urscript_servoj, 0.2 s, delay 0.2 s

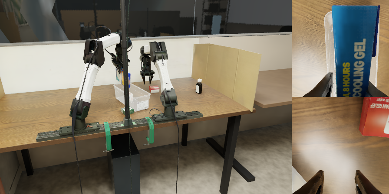R joints 1 129 117 -78 0 5, 436 -247 94, -3 0 -100, -10 -99 0, 37. L joints -44 121 129 -82 -10 -57, 351 -41 216, 31 -4 -95, 25 -96 12, 25. Camera -1024 196 577, 89 -26 -36, -29 -96 0
servoj([0.0147, 2.2573, 2.0387, -1.3665, 0.0006, 0.0927]) # right
rq_move(156) # right
servoj([-0.7694, 2.1080, 2.2490, -1.4359, -0.1673, -0.9962]) # left
rq_move(188) # left

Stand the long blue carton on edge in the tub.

servoj([0.0171, 2.2332, 2.0433, -1.3693, 0.0021, 0.0953]) # right
rq_move(158) # right
servoj([-0.7628, 2.1309, 2.2632, -1.4476, -0.1727, -1.0086]) # left
rq_move(194) # left
